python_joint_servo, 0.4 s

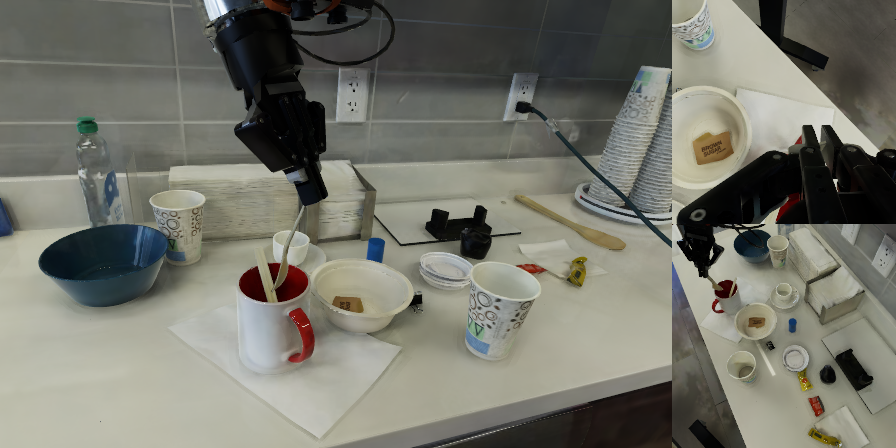R joints 11 34 19 -69 -8 75 6, 537 246 247, -43 -17 -88, -42 91 3, 10. Camera 219 495 407, 67 -60 -44, -64 -76 7
arm.servo_j([0.194, 0.601, 0.334, -1.210, -0.138, 1.317, 0.097])
arm.gripper.move(0.010)

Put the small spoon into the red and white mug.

arm.servo_j([0.184, 0.597, 0.325, -1.361, -0.165, 1.516, 0.119])
arm.gripper.move(0.000)
